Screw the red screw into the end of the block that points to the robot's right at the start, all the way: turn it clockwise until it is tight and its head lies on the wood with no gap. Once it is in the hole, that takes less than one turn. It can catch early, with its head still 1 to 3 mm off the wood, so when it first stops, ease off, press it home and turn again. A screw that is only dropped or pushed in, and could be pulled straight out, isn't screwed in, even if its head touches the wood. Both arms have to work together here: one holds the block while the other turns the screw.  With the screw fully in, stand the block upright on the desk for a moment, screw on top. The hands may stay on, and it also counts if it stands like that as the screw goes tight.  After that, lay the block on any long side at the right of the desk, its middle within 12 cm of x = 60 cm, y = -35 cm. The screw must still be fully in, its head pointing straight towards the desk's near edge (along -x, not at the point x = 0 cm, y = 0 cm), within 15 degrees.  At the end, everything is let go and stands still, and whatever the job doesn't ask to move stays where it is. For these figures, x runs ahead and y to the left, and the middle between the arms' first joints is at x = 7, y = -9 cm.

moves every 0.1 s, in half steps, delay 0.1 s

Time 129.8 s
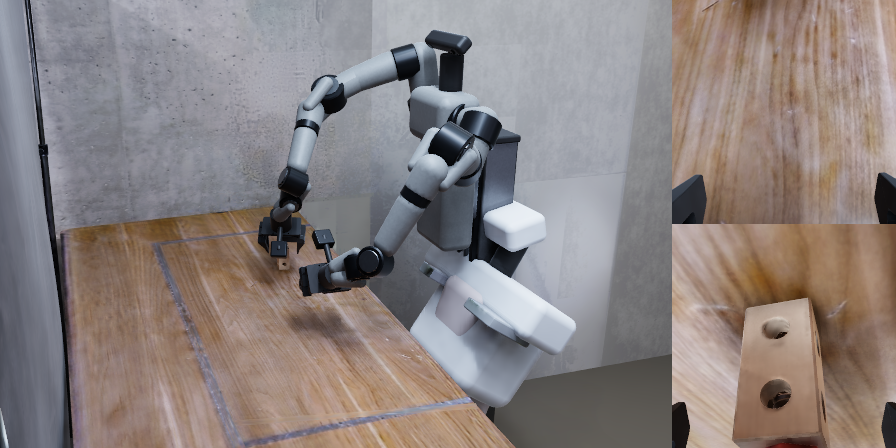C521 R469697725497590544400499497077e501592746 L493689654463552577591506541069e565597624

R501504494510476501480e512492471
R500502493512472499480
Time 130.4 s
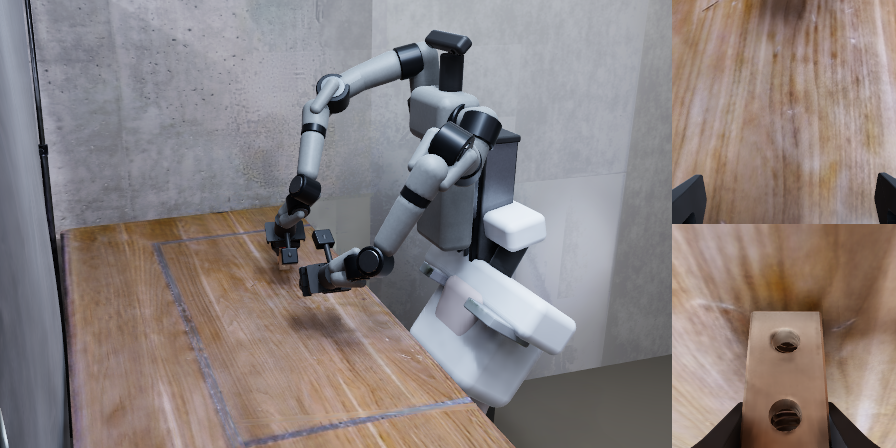C521 R469698724490586549402500480029e503591741 L493689654463552577591506541069e565597624

R498500501500500500471
R498500501500500500471
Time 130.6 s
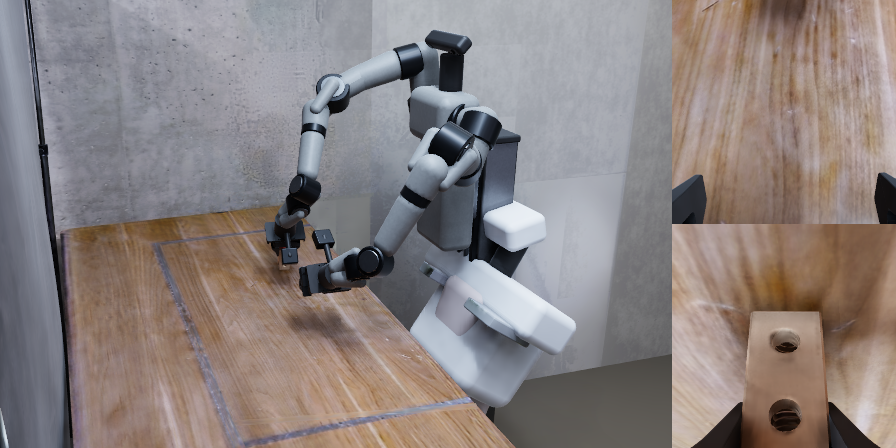C521 R469698724490586549402500480029e503591741 L493689654463552577591506541069e565597624

hold
hold
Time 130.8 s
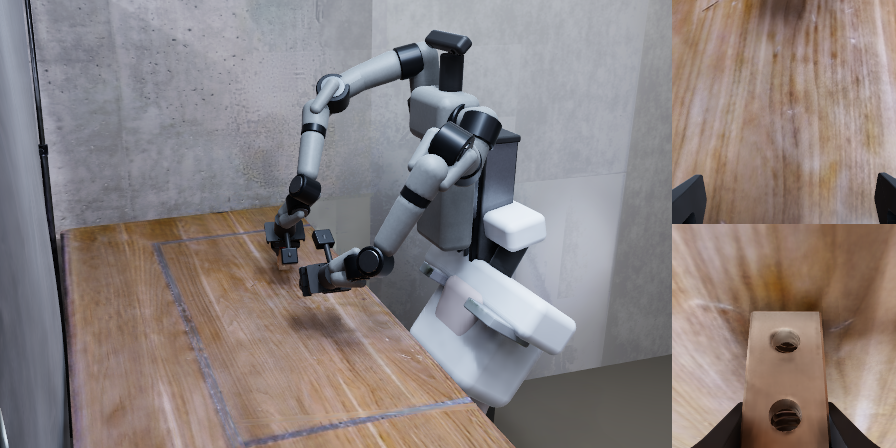C521 R469698724490586549402500480029e503591741 L493689654463552577591506541069e565597624

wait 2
R500488500488506501490
R497478499477512501490
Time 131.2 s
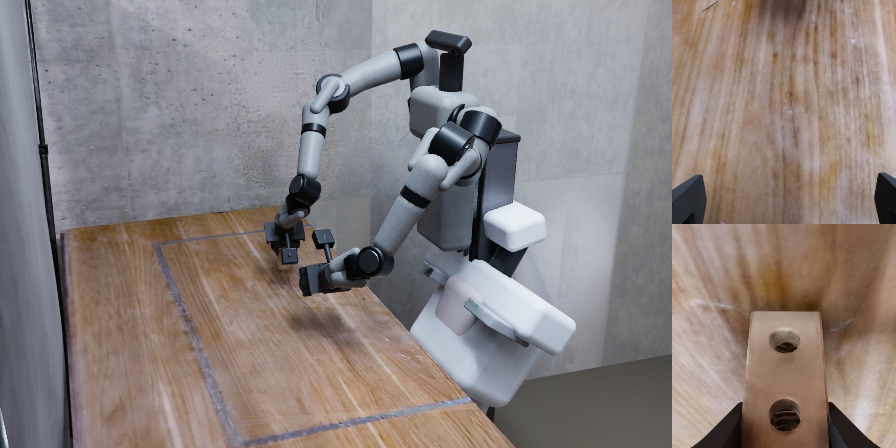C521 R470697723491588547402501481029e503590743 L493689654463552577591506541069e565597624

R483472507468520507490
R477474513467522508490
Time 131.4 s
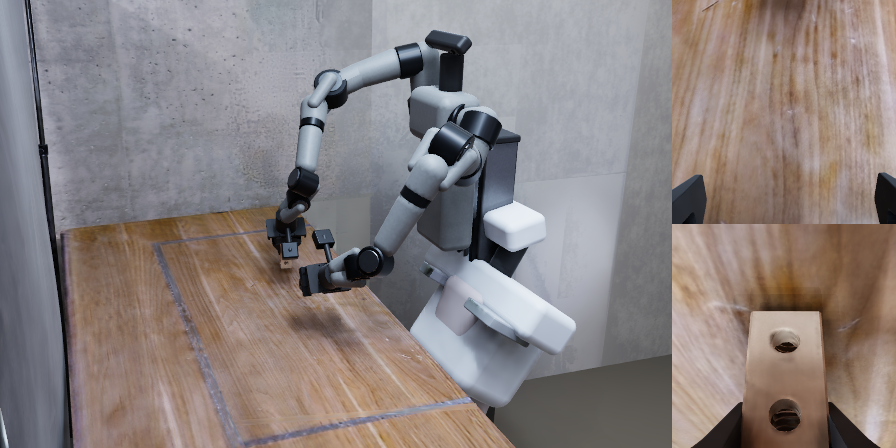C521 R469695723492592538401497487029e501587749 L493689654463552577591506541069e565597624

R478480517467522508490
R474482515467522508490
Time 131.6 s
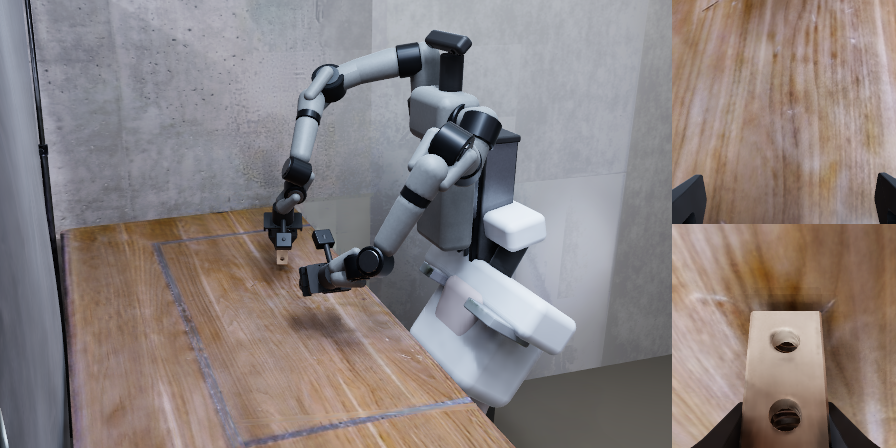C521 R468693724493596527400494494029e501585757 L493689654463552577591506541069e565597624

R469484515465522509490
R472486519465524509490
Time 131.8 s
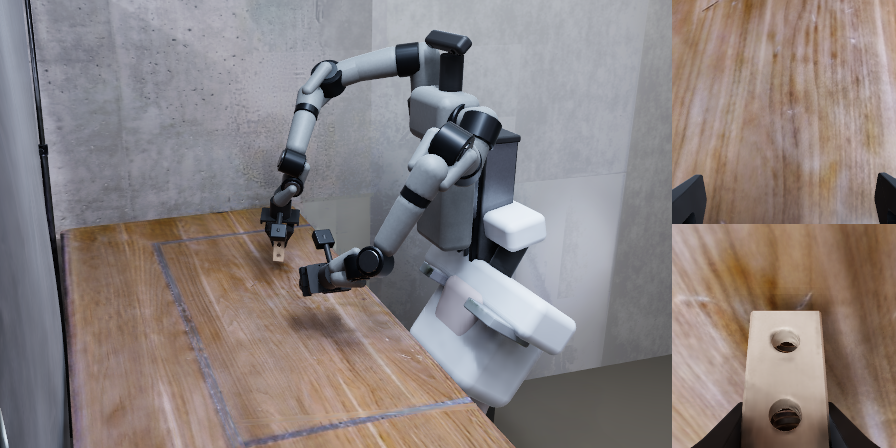C521 R465691725492598515400491502029e501584765 L493689654463552577591506541069e565597624

R469490523468524509490
R469494523468524509490
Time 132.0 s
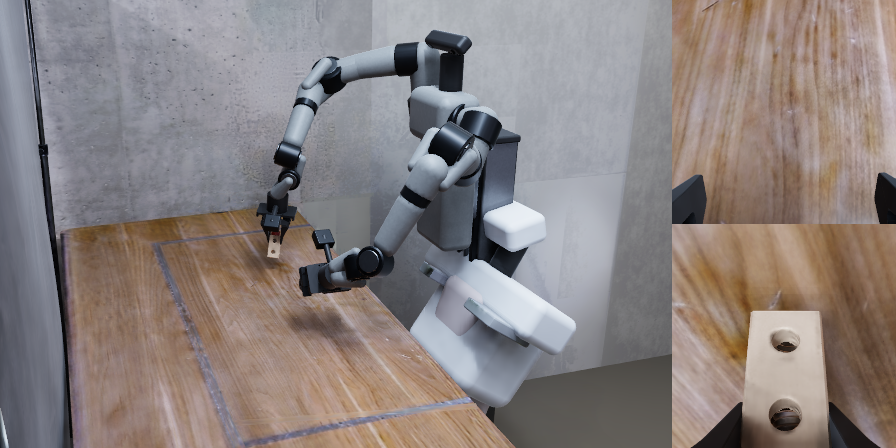C521 R462690727490599504401489511029e501583772 L493689654463552577591506541069e565597624

R468498524468526509490
R466498525468526509490
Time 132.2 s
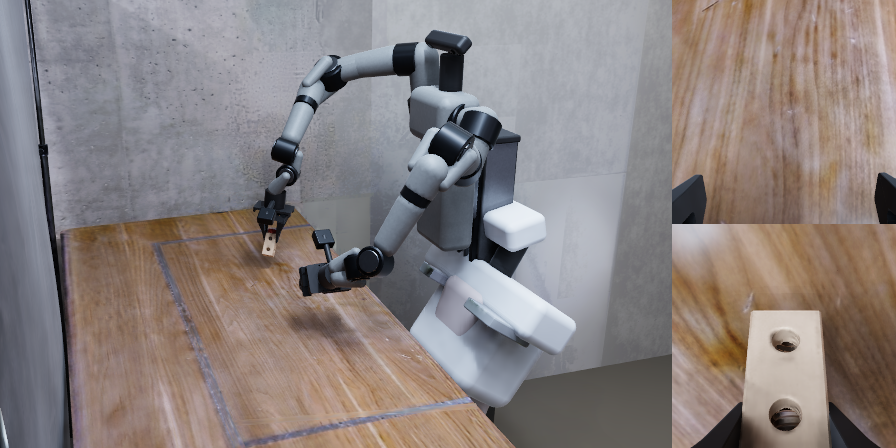C521 R459690728486599493403488520029e503583779 L493689654463552577591506541069e565597624

R463502527469526511490
R463502527470526513490
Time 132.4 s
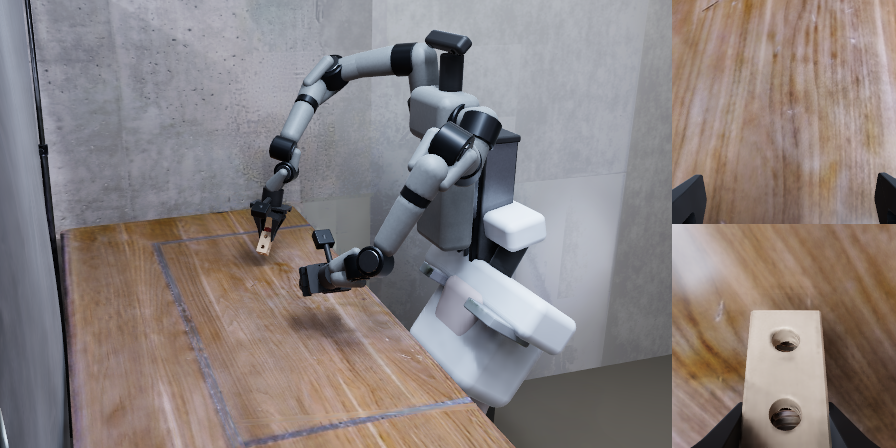C521 R455690731482597484405487529029e504584784 L493689654463552577591506541069e565597624

R463506527472526512490
R463506527472528512490
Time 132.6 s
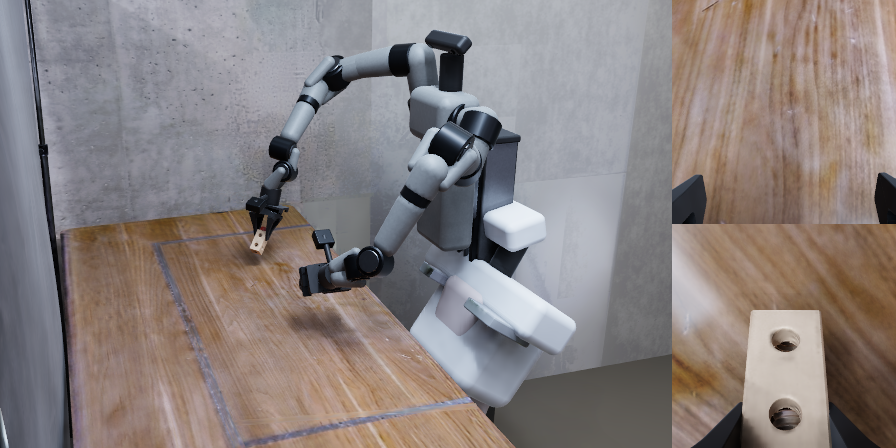C521 R452690733476594475409487538029e505586789 L493689654463552577591506541069e565597624

R461508528473528513490e513530544
R461512531474530515490e513534542
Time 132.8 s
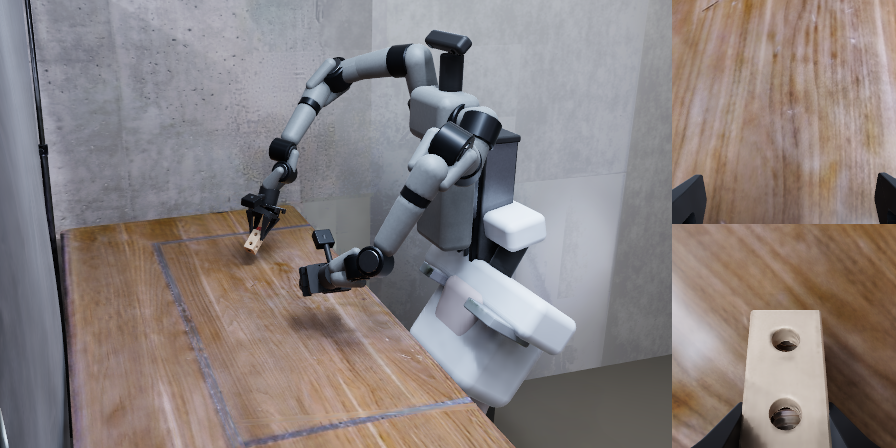C521 R448690735469590468413487548029e507588793 L493689654463552577591506541069e565597624

R465518530474530515490
R469522530476530514490
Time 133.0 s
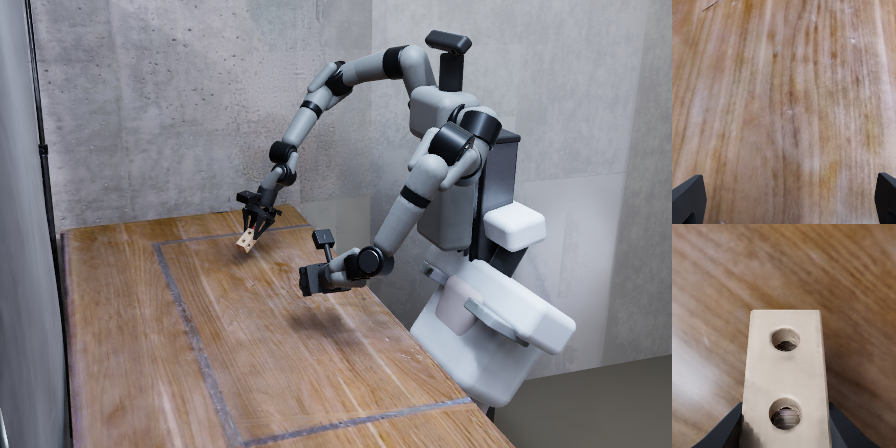C521 R444692737461584463419488557029e508592796 L493689654463552577591506541069e565597624

R467518529476530514490
R463518532477532515490
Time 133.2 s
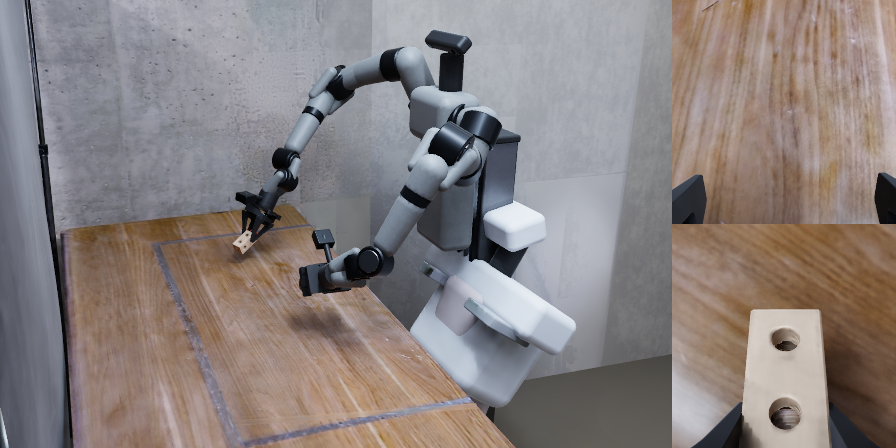C521 R441693738453578458425490565029e508595798 L493689654463552577591506541069e565597624

R468522531478532517490
R472526526478532514490
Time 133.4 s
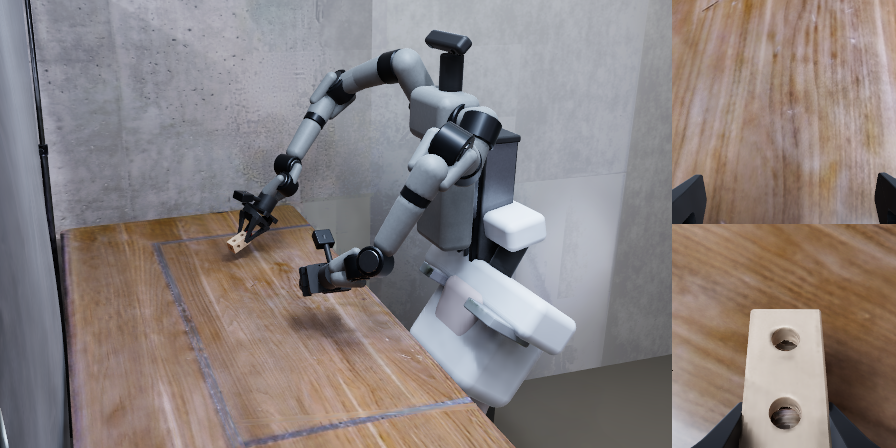C521 R438695740444571457432491573029e509599800 L493689654463552577591506541069e565597624

R478528524480532513490
R477524523481532515490
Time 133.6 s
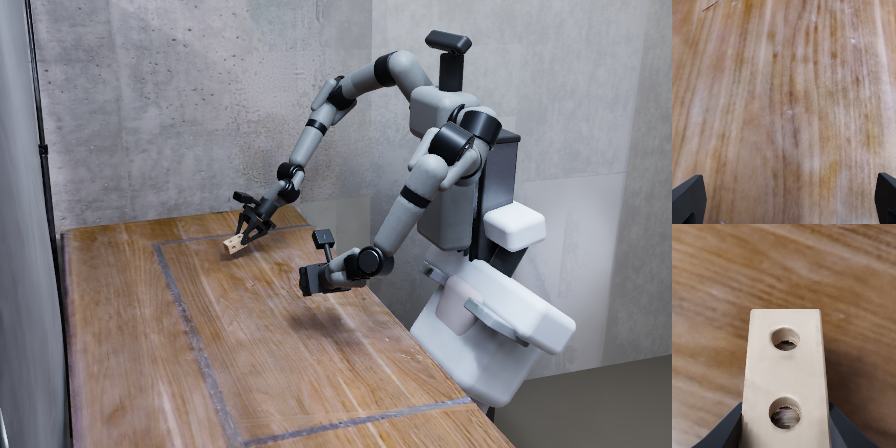C521 R435697743436565459441493581029e509603800 L493689654463552577591506541069e565597624

R491518511487520509490
R494518506488518508490
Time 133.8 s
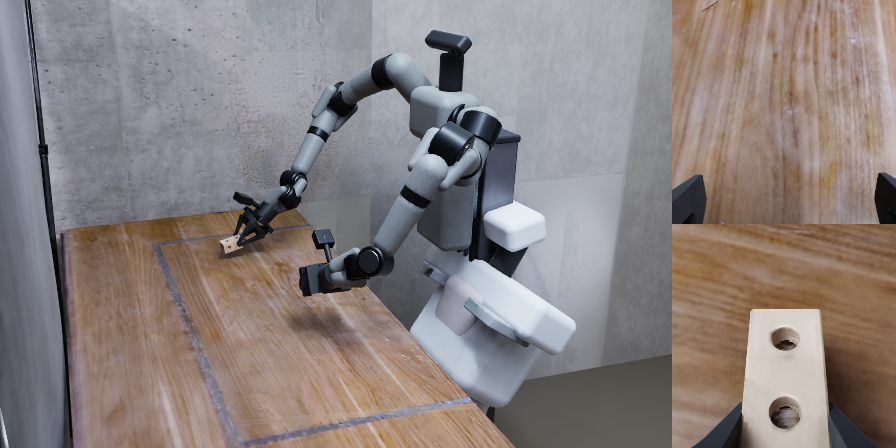C521 R434699744431560460447496585029e509607800 L493689654463552577591506541069e565597624

R487514509488522511490
R488516508489522509490
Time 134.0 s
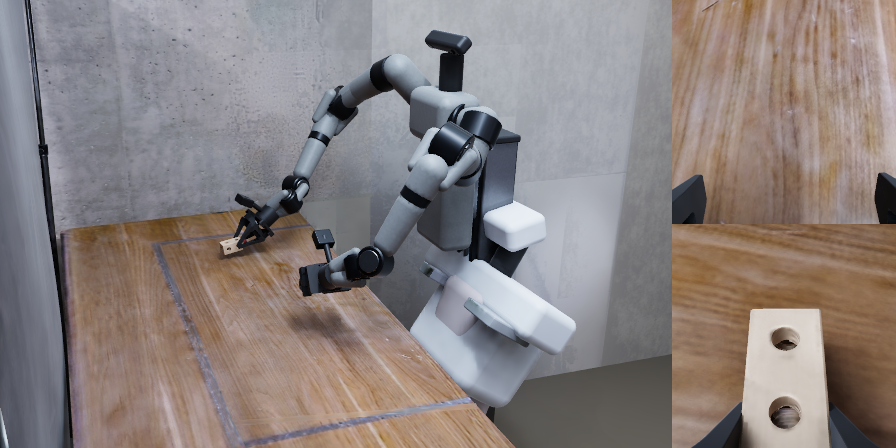C521 R432700745426555462453497588029e509610799 L493689654463552577591506541069e565597624

R498516504493516504490
R498510501497510502490
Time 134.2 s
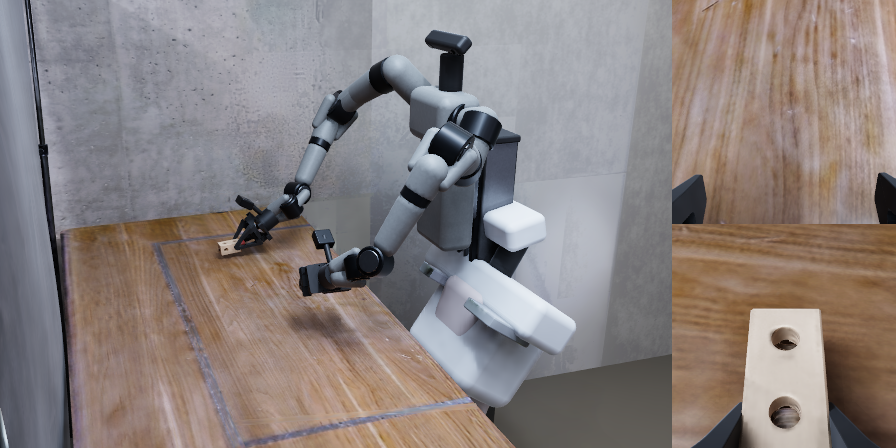C521 R434703746424554465458499591029e508612797 L493689654463552577591506541069e565597624

R486496497497508507490
R487500502496510508490
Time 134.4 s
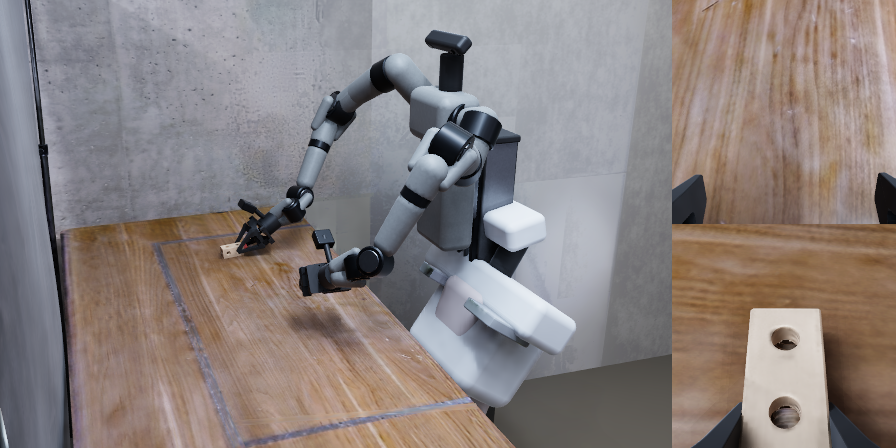C521 R432703745422551465459500591029e507612794 L493689654463552577591506541069e565597624

R495510503496510505490
R496508501497510502490
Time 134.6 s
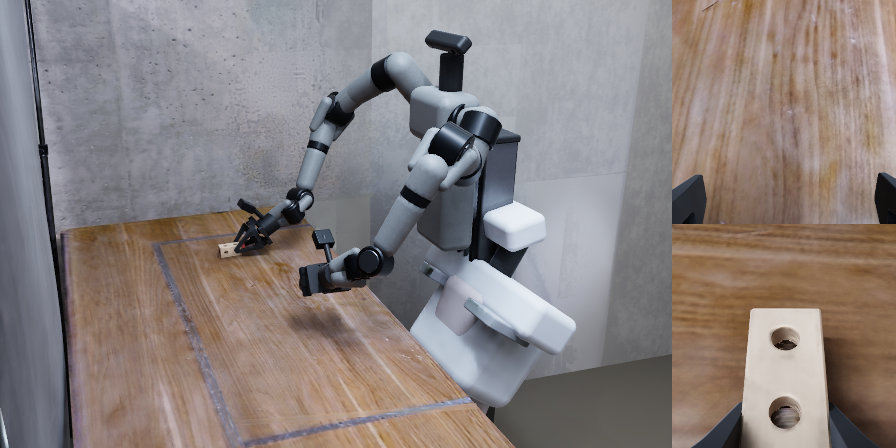C521 R432704746420550467462501592029e506612792 L493689654463552577591506541069e565597624

R496502501498506501490
hold
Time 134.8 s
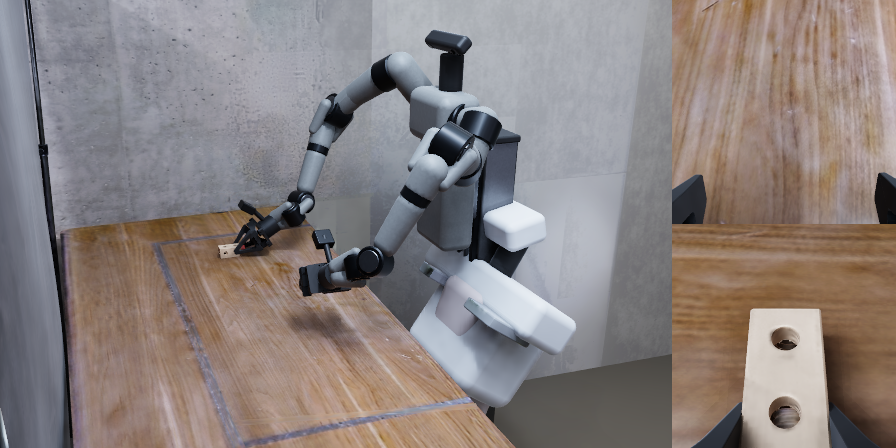C521 R431704745419549468463501593029e506612790 L493689654463552577591506541069e565597624

hold
R499500506
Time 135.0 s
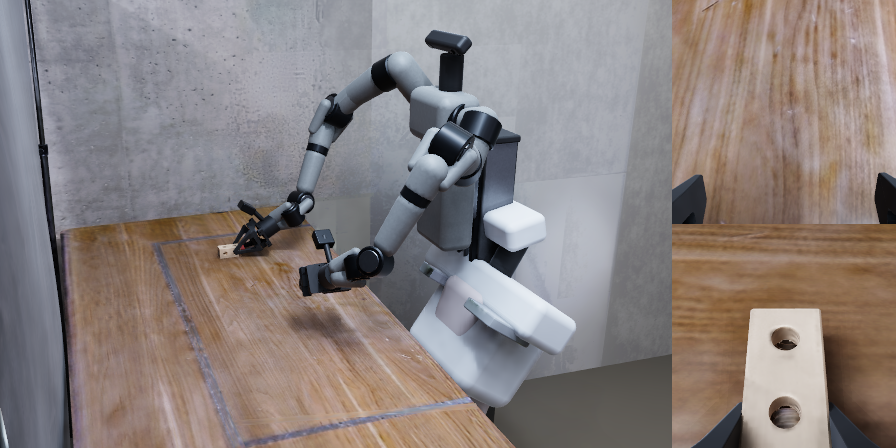C521 R431704745419549468463501593029e505612790 L493689654463552577591506541069e565597624

R501500504
hold
hold
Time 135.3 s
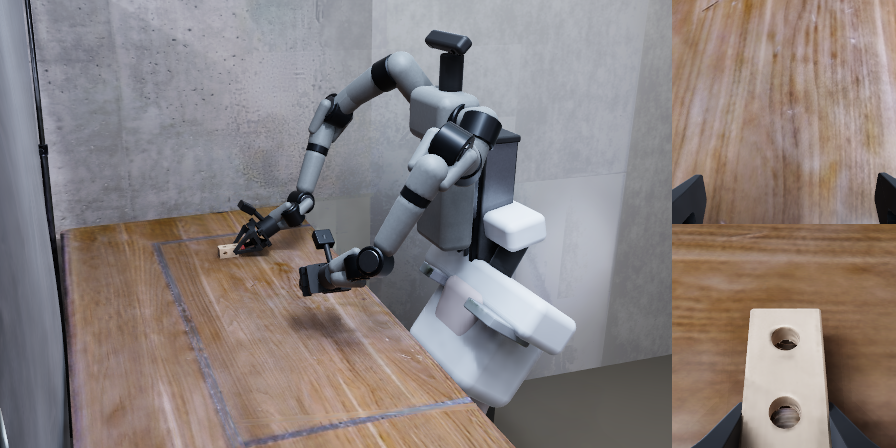C521 R431704746419549468464501593029e505612790 L493689654463552577591506541069e565597624

hold
hold
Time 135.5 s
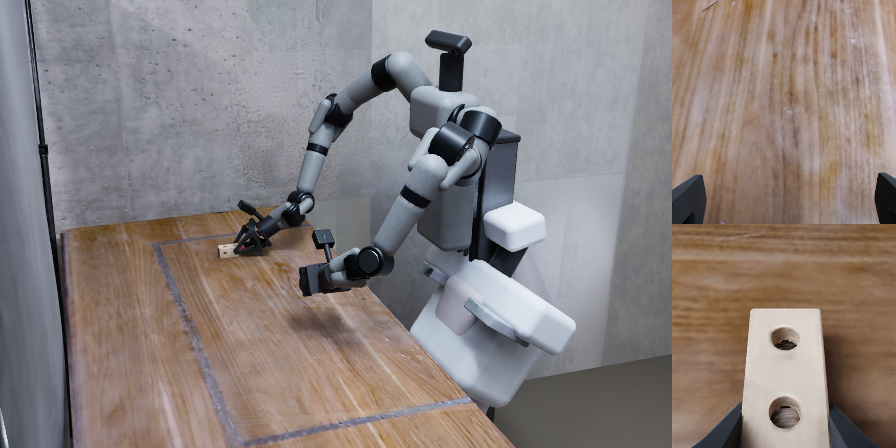C521 R431704746419549468464501593029e505612790 L493689654463552577591506541069e565597624

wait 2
R500500500500500500529
R500500500500500500529
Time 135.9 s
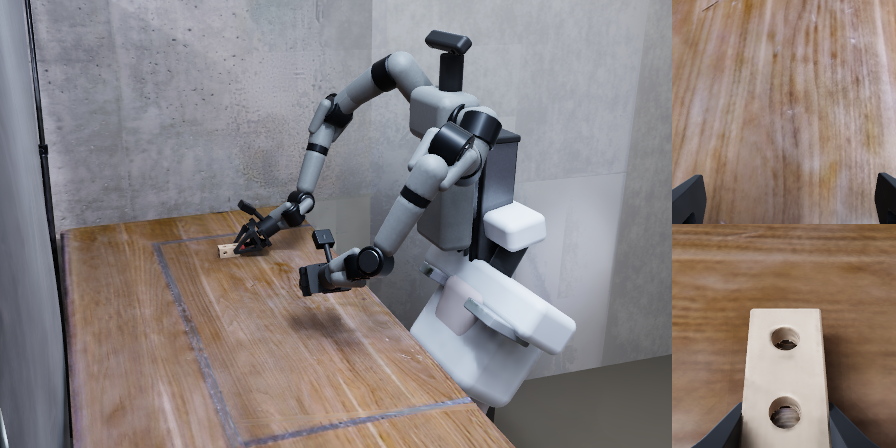C521 R431704746419549468464501593032e505612790 L493689654463552577591506541069e565597624

R500500500500500500525
R499500498500500500506
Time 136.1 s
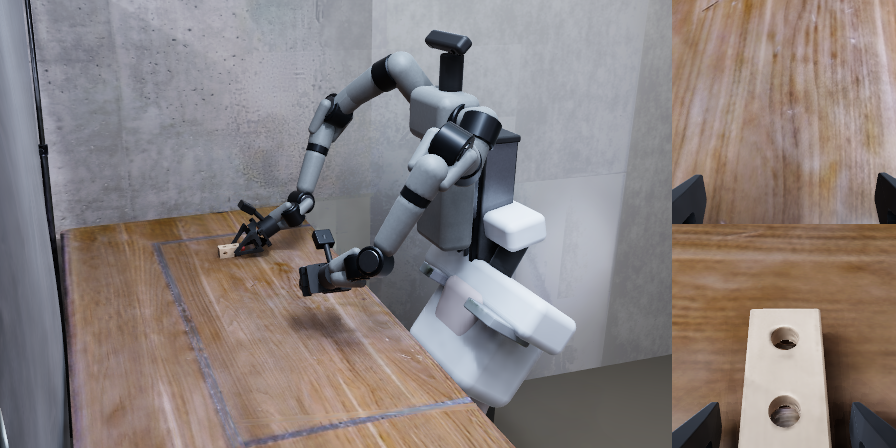C521 R431704746419549469464501593056e505612790 L493689654463552577591506541069e565597624

hold
hold
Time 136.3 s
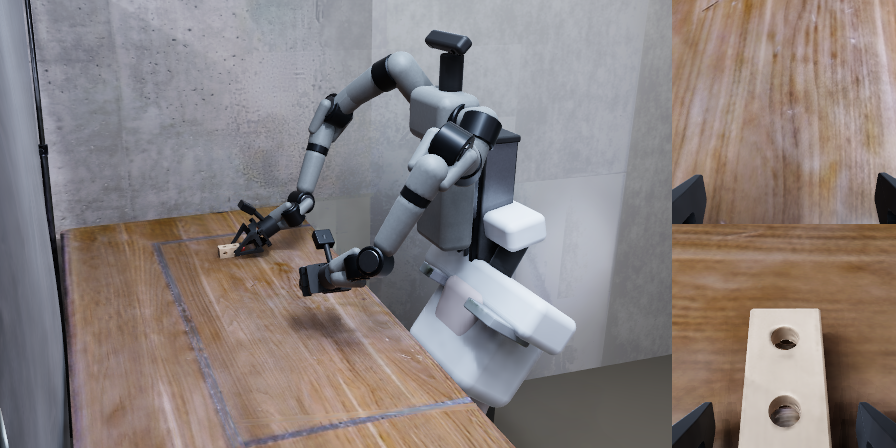C521 R431704746419549468464501593056e505612790 L493689654463552577591506541069e565597624

hold
R514480507503500493518
R530462513506500487518
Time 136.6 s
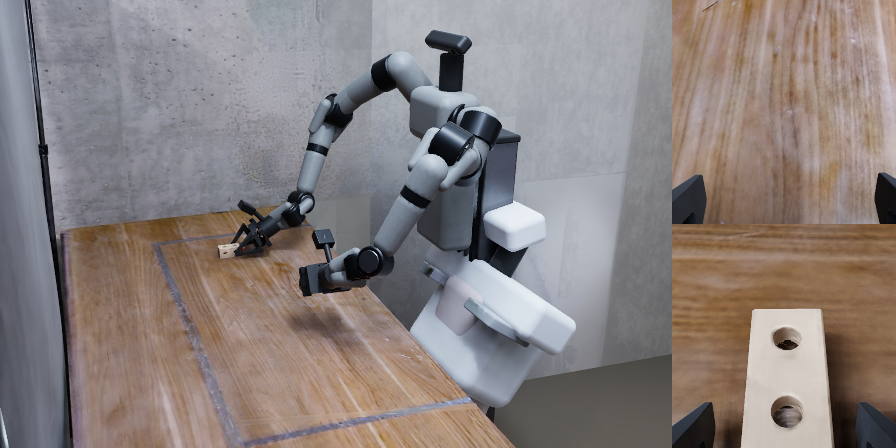C521 R433704746420551469465501593064e505609790 L493689654463552577591506541069e565597624

R533434514507500486510
R527418518507500486500
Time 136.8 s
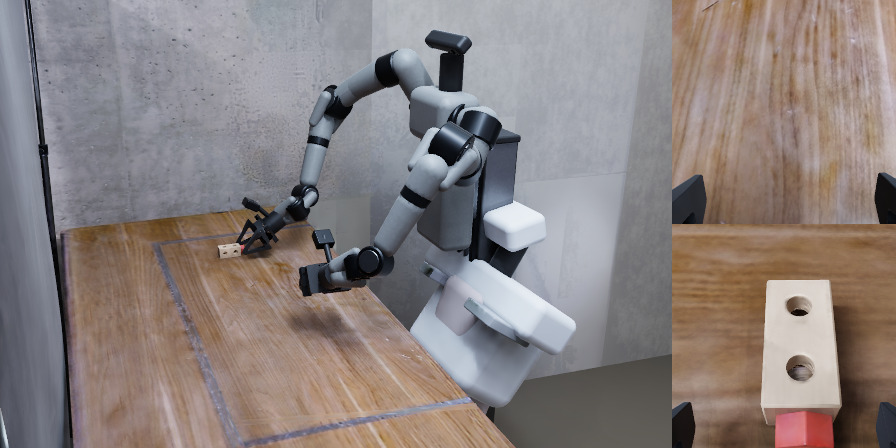C521 R438700748424558470465501593073e505601790 L493689654463552577591506541069e565597624

R523420513506500487500
R521430517507502488500
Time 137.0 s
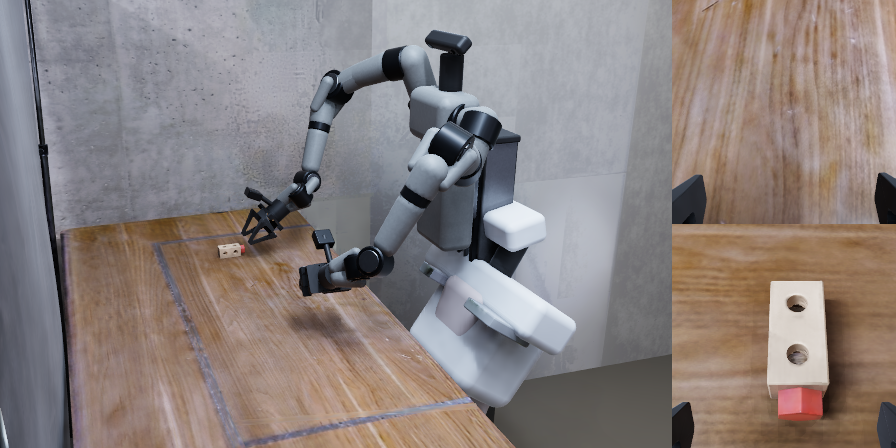C521 R441691748427562471464502593073e507591792 L493689654463552577591506541069e565597624

R514464514504500492500
R499484503
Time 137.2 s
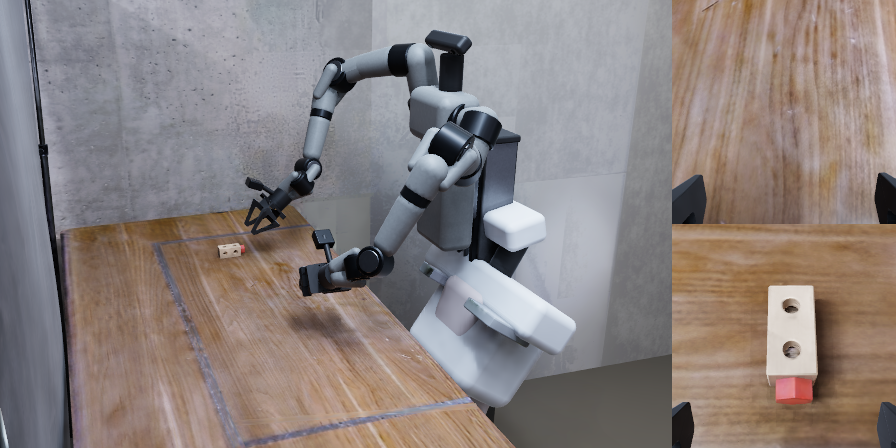C521 R443687750429565473464500593073e508586793 L493689654463552577591506541069e565597624

hold
hold
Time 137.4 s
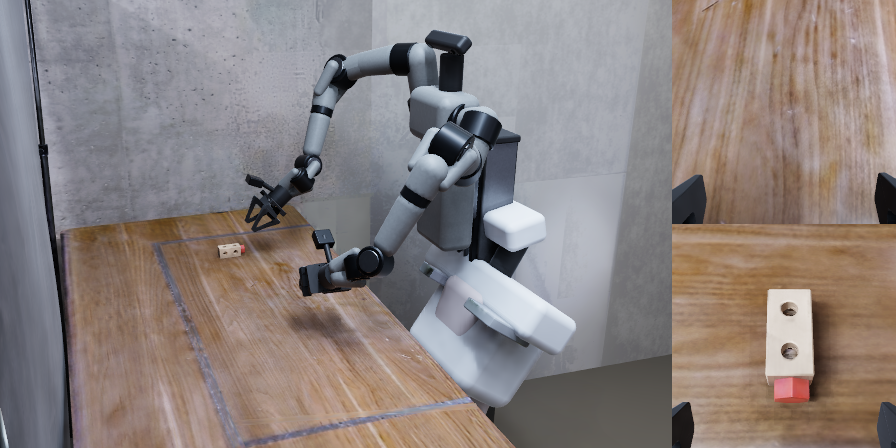C521 R443687750429565473464500593073e509585793 L493689654463552577591506541069e565597624

hold
hold
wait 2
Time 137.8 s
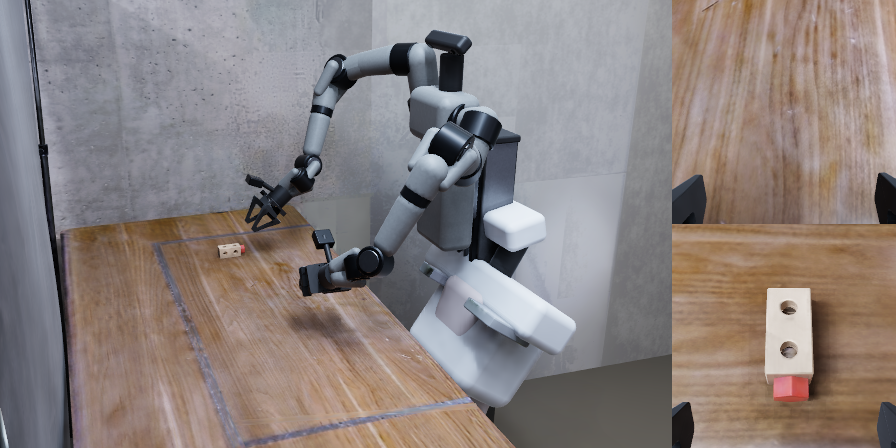C521 R443687750429565473464501593073e509585793 L493689654463552577591506541069e565597624

hold
hold
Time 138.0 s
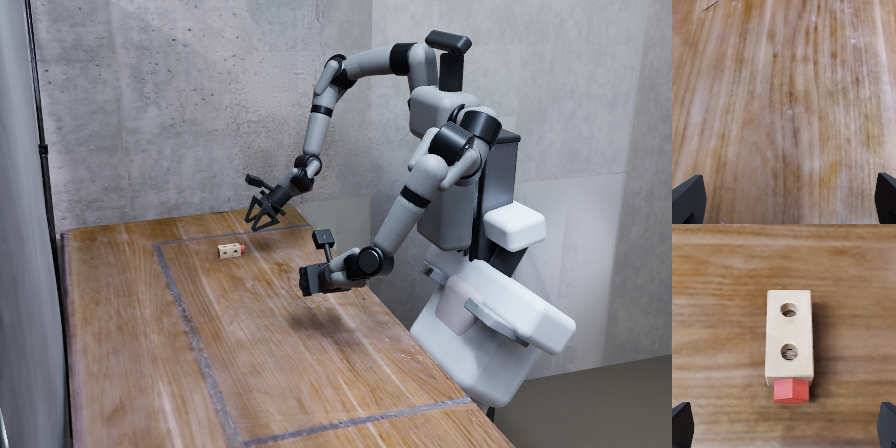C521 R443687750429565472464501593073e509585793 L493689654463552577591506541069e565597624

hold
hold
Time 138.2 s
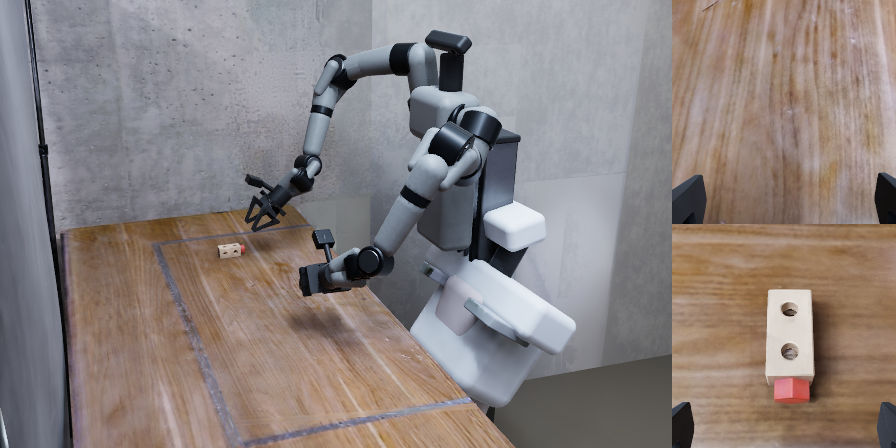C521 R443687750429565472464501593073e509585793 L493689654463552577591506541069e565597624

hold
hold
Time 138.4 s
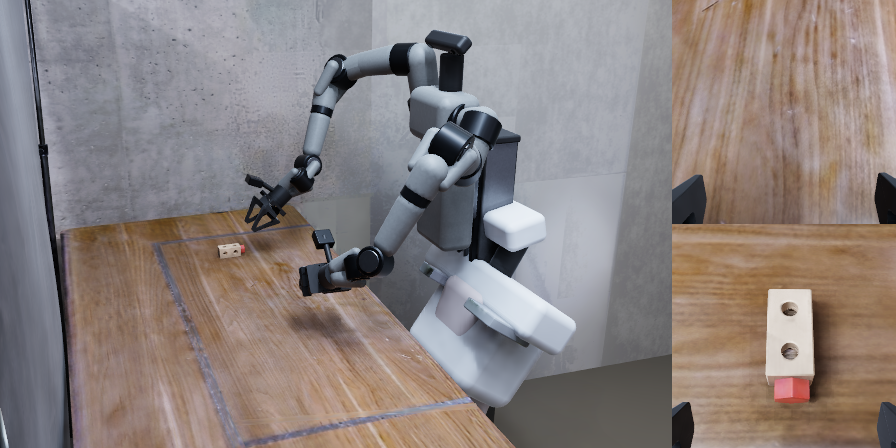C521 R443687750429565472464501593073e509585793 L493689654463552577591506541069e565597624

hold
